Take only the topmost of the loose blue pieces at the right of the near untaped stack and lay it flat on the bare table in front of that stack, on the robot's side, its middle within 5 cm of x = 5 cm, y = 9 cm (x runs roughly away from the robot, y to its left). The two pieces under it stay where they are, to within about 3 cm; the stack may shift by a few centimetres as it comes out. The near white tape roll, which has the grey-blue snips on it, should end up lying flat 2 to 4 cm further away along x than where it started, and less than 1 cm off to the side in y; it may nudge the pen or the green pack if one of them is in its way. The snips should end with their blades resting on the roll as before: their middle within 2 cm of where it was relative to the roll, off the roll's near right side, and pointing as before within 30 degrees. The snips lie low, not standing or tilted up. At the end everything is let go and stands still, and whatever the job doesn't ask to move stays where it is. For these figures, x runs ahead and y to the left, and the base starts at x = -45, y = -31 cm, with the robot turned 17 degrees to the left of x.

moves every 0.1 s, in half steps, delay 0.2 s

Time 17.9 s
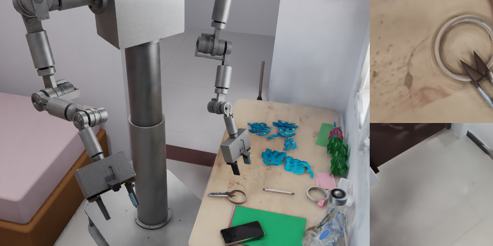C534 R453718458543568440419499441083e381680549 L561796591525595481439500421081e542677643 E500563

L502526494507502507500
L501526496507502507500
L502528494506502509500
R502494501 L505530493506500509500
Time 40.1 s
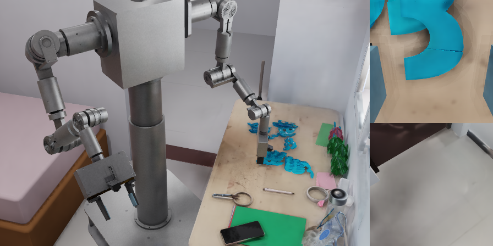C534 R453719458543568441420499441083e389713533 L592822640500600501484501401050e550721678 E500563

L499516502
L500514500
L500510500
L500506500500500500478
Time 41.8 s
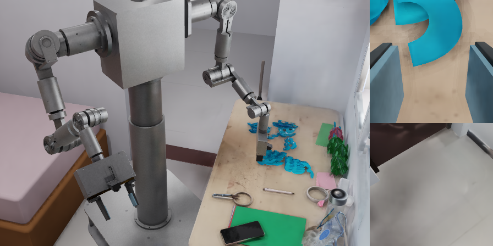C534 R453719458543568441420499441083e389713533 L591817640500600501484501401032e549721680 E500563

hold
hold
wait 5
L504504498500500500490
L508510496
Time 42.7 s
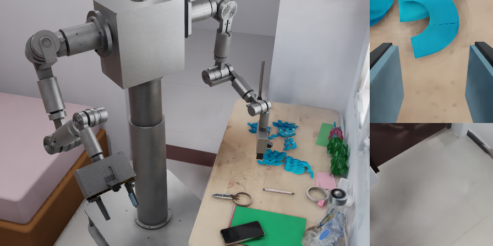C534 R453719458543568441420499441083e389713533 L591817640500600501484501401031e548721680 E500563

L508512496500500500478
L507512497500500500481
L504512498500500500493
L504512498
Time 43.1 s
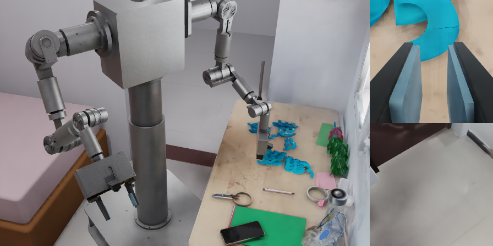C534 R453719458543568441420499441083e389713533 L592819639500600501484501401009e549721679 E500563

L503512500
L503510500
L503508500
L503508500
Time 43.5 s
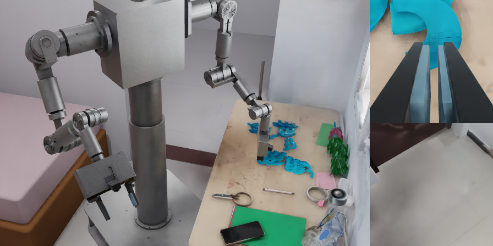C534 R453719458543568441420499441083e389713533 L592821639500600501484501401003e551721678 E500563

L501506498
L501506498
L500506500
L500506500
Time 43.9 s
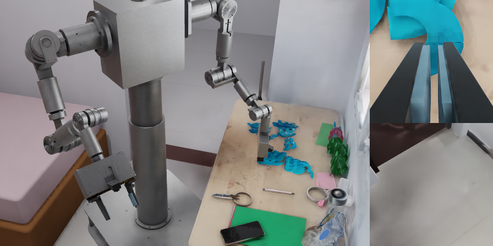C534 R453719458543568441420499441083e389713533 L593822639500600501484501401003e551721677 E500563

L500508500
L500508500
L500506500
L501506498
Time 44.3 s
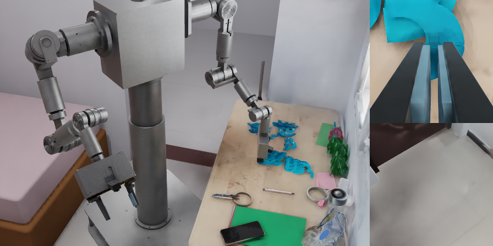C534 R453719458543568441420499441083e389713533 L593824639500600501484501401003e552721677 E500563

L501506498
L502506501
L502506501
L500506500
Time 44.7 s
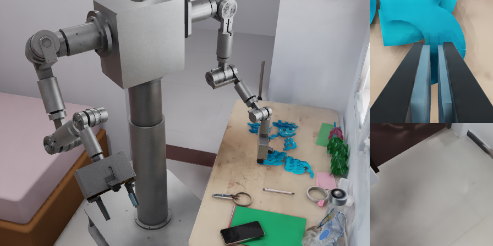C534 R453719458543568441420499441083e389713533 L593825639500600501484501401003e552721676 E500563

L500504500
hold
hold
hold
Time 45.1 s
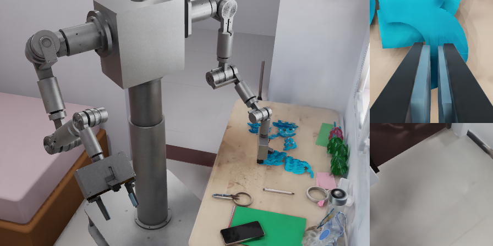C534 R453719458543568441420499441083e389713533 L593826639500600501484501401003e552721676 E500563

L501502498
L500504500
L500506500
L500506500
L500504500
L500504500
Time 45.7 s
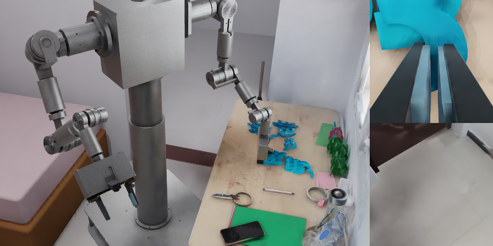C534 R453719458543568441420499441083e389713533 L593826639500600501484501401003e553721676 E500563

L500506500
L500500500
L500500500
hold
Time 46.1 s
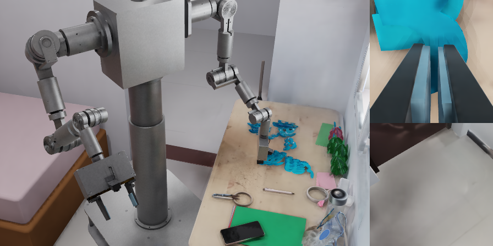C534 R453719458543568441420499441083e389713533 L593827639500600501484501401003e553721675 E500563

hold
hold
hold
hold
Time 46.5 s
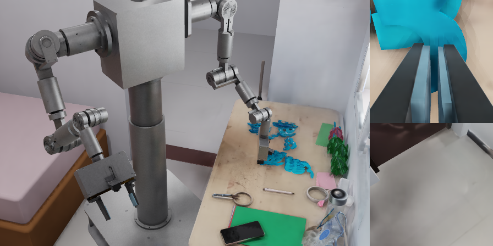C534 R453719458543568441420499441083e389713533 L593826639500600500484500401003e553721675 E500563

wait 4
L500498500
L500496500
L498498499
L496500499
L493500500
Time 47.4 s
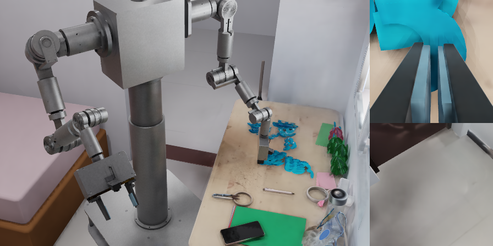C534 R453719458543568441420499441083e389713533 L593826639500600500484500401003e553721675 E500563

L491502499
L490502498
L490500498
L490504498
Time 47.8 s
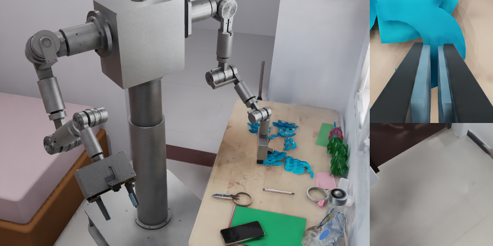C534 R453719458543568441420499441083e389713533 L592826639500600501484501401003e552721676 E500563

L490510498
L485508497
L481502496
L481502496
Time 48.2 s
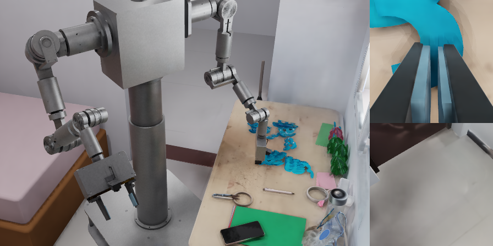C534 R453719458543568441420499441083e389713533 L590827638500600501484501401003e550721676 E500563

L484502499
L487502498
L487502498
L491500499
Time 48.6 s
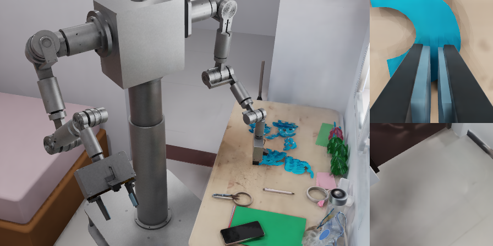C534 R453719458543568441420499441083e389713533 L587827638501600501484501401003e548721676 E500563

L493500500
L496496499
L498492499
L501486498
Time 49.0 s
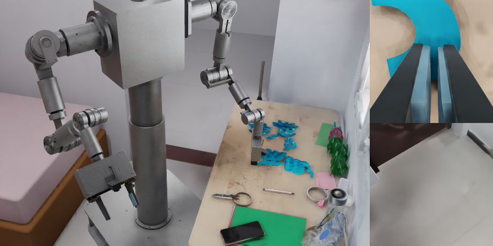C534 R453719458543568441420499441083e389713533 L585826638500600501484501401003e546722677 E500563

L500482500
L503478500500500500540
L504476501500500500540
L506474499500500500535
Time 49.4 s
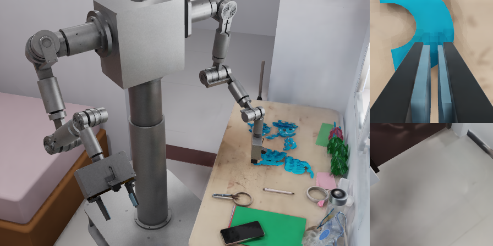C534 R453719458543568441420499441083e389713533 L585823637500600501484501401009e545722678 E500563

L504474501500500500517
L504486501500500500505
hold
hold
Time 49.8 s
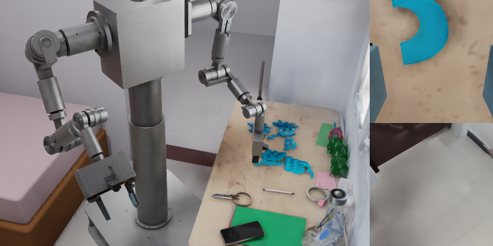C534 R453719458543568441420499441083e389713533 L586817637500600501484501401050e544722679 E500563

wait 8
L505508503500498500500
L510512507498494499500
L508508506
L505510503
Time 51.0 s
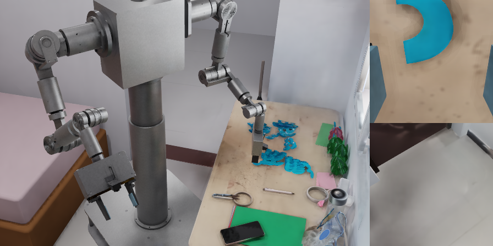C534 R453719458543568441420499441083e389713533 L586819638500600501485501401050e544722679 E500563

L505514503500498500500
L505514503500496500500
L503508502
L503508500
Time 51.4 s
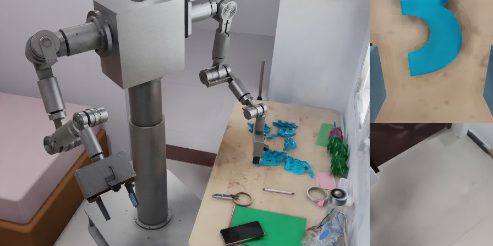C534 R453719458543568441420499441083e389713533 L587821639500600500487500401050e545722679 E500563

L503510500
L502510501500498500500
L502510501
L502510501500498500500
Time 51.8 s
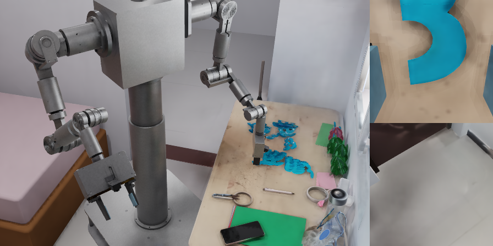C534 R453719458543568441420499441083e389713533 L587823639500600500488500401050e546722678 E500563

L502506501
L502504501
L500506500
L500506500500498500500
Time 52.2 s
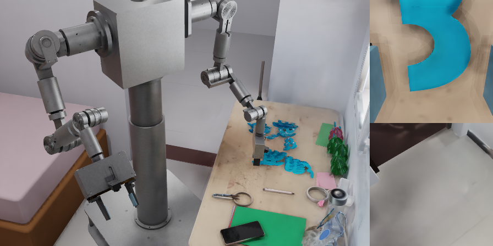C534 R453719458543568441420499441083e389713533 L588824639500600500489500401050e547722678 E500563

L502506501
L500506500
L501506498
L501506498
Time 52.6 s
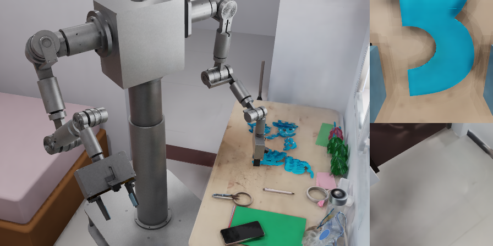C534 R453719458543568441420499441083e389713533 L588825639500600500490500401050e547721677 E500563

L500506500
L500508500500498500500
L502508501
L502506501
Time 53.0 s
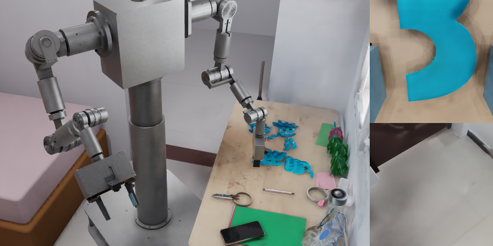C534 R453719458543568441420499441083e389713533 L588826639500600500490500400050e547721677 E500563

L500504500
L500502500500498500475
L500502500500498500475
L500502500500500500487
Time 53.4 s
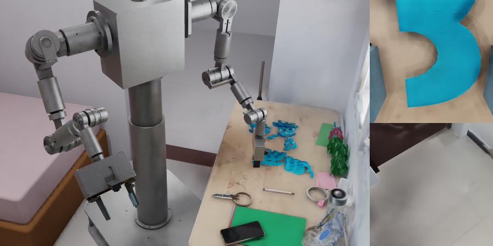C534 R453719458543568441420499441083e389713533 L588827639500600500491500400045e548721676 E500563

L501500498500500500494
L500500500500500500495
L500502500500500500495
L500502500500500500505
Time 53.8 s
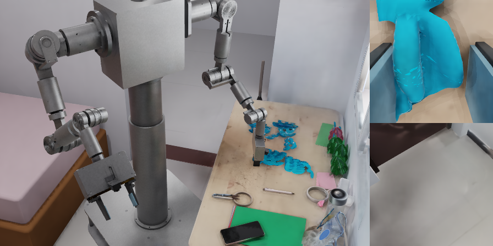C534 R453719458543568441420499441083e389713533 L588827639500600500491500400031e548721676 E500563

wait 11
L500494500
L500486500
L500476500
L500472500
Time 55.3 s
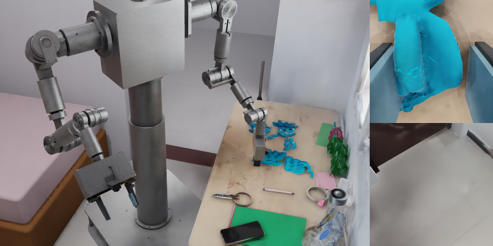C534 R453719458543568441420499441083e389713533 L588826639500600500491500400031e548721676 E500563

L500466500
L500460500
L500478500
hold
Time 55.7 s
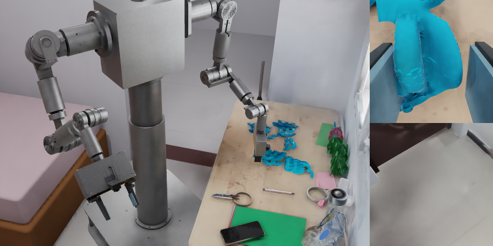C534 R453719458543568441420499441083e389713533 L589818639500600500491500400031e546722679 E500563

hold
hold
L485508514e489502509
L451524546e458502536
L413538583e427496563
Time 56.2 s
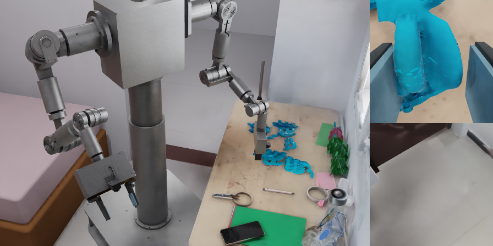C534 R453719458543568441420499441083e389713533 L588817639501600500491500400031e543721681 E500563

L392540605e410488576
L399528603e415480570
L433514572e444484546
L472506529e477494518
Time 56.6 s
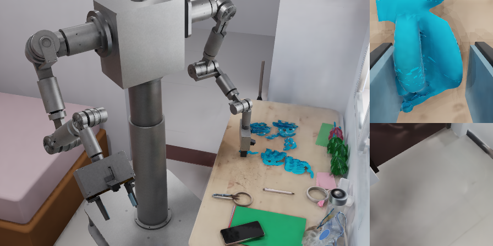C534 R453719458543568441419499441083e389713533 L571824656501600500491500400031e531720692 E500563

L495502504
hold
hold
hold
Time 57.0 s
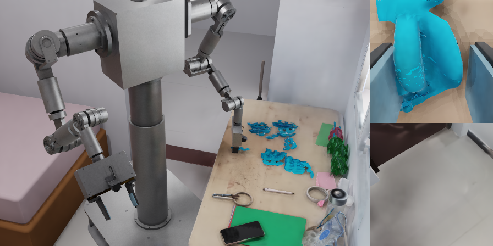C534 R453719458543568441420499441083e389713533 L565825663500600500491500400031e524718697 E500563

L500504500
L500508500
L500508500
L500508500
L500506500
L500506500e513502509
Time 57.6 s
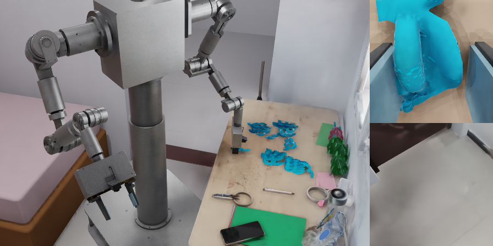C534 R453719458543568441420499441083e389713533 L565826662500600500491500400031e524718697 E500563

L500504500500500500516e513502509
L502502501500500500516
L499502502502500501509
hold
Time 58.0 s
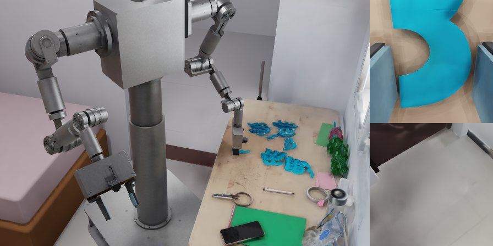C534 R453719458543568441420499441083e389713533 L565827662501600500491500400042e526718697 E500563

hold
hold
L500484500
L500468500
L501448498499500492536
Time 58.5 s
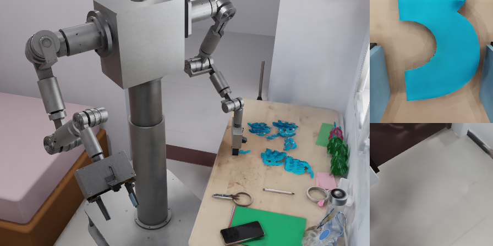C534 R453719458543568441420499441083e389713533 L565826662500600501492501400046e525718698 E500563

L503430500497500483536
L502428501498498482521
L506432502500500483500e467480533
L507438500499500484500e479482537
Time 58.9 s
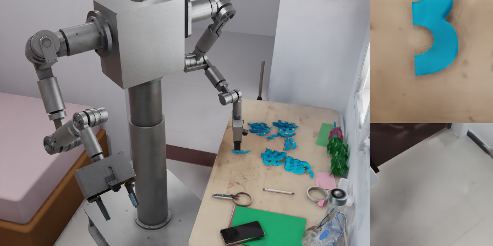C534 R453719458543568441420499441083e389713533 L567814662509600499491500400079e518716702 E500563

L513442502500500483500
L507468500500500490500
L498494499e501498508
hold
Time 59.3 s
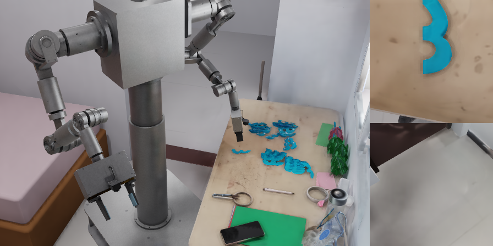C534 R453719458543568441420499441083e389713533 L569801662521598499492501400080e512712706 E500563

hold
hold
hold
hold
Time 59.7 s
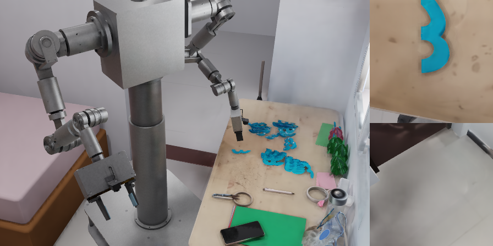C534 R453719458543568441420499441083e389713533 L569800662521598499492500400080e512712707 E500563

hold
hold
hold
hold
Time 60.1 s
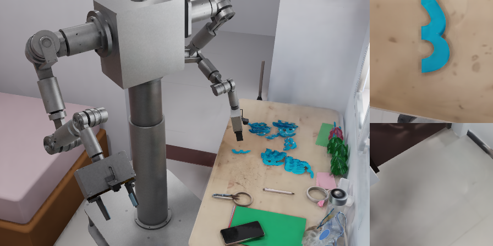C534 R453719458543568441420499441083e389713533 L569801662521598499492500400080e512712707 E500563

hold
hold
hold
hold
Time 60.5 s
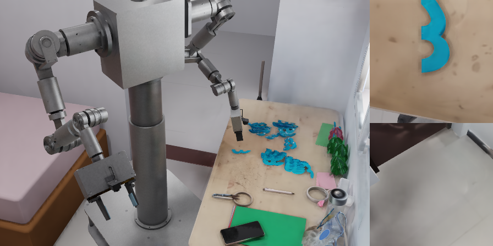C534 R453719458543568441420499441083e389713533 L569801662521598499492500400080e512712707 E500563

hold
